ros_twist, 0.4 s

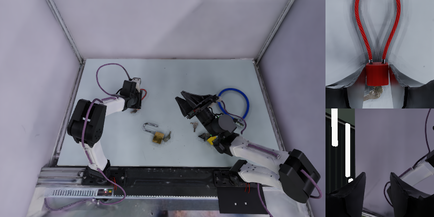R 241 -40 337, 75 59 30, 0 45 -89, 37. L 397 181 23, 61 -16 -78, -16 -98 7, 33. Camera -186 26 966, 51 1 -86, 1 -100 0

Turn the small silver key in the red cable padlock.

right_twist: {linear: {x: 0.004, y: -0.001, z: 0.000}, angular: {x: 0.00, y: 0.00, z: -0.02}}
right_gripper: {position: 0.036}
left_twist: {linear: {x: 0.001, y: -0.001, z: 0.001}, angular: {x: 0.00, y: 0.00, z: 0.00}}
left_gripper: {position: 0.000}
